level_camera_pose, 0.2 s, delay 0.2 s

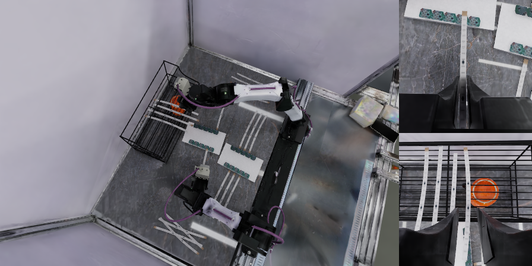R -75 912 441, -78 54 32, 39 2 92, 29. L 18 1076 139, 18 50 85, 98 -1 -20, 9. Camera 1142, 1 95 31, 100 -1 0
R481728360422554532539502592029 L504769285518550585598499480009

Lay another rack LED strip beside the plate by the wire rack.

R477733362424557532539500592029 L505771285531545584594498467000
